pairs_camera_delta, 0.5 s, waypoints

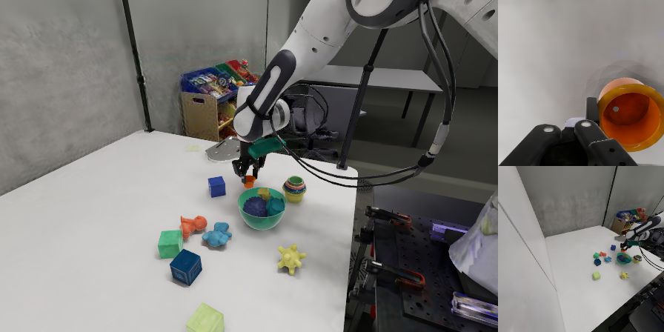R 2 46 939, -1 86 52, -79 31 -53, 50. Camera 571, 0 -86 -50

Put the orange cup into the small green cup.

position x=+71 y=-39 z=-50 rotation rx=+2.9 ry=-1.1 rz=+1.6 grip=-40
